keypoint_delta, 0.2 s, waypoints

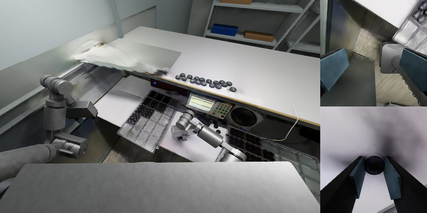R 151 738 305, 1 100 -1, -99 1 -15, 29. L -412 549 324, 1 100 -1, 100 -1 2, 82. Base. Camera 752, 0 79 62, 100 0 0

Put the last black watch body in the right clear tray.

R505460492495501499504501502 L500500500500500501500500500 B500500499
